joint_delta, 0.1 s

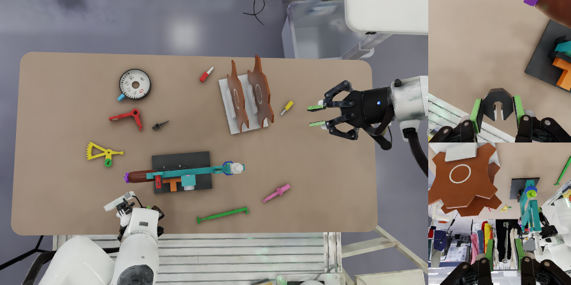R joints -65 24 72 -97 27 103 85, 598 -277 307, -6 75 -66, -100 -9 0, 27. L joints -21 -20 -21 -156 14 142 -86, 334 168 75, 23 13 -96, 57 -82 3, 41. Camera 476 10 1020, 8 -6 -99, 0 -100 6

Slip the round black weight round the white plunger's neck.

R500500500500500500500501 L479464518553467414536460
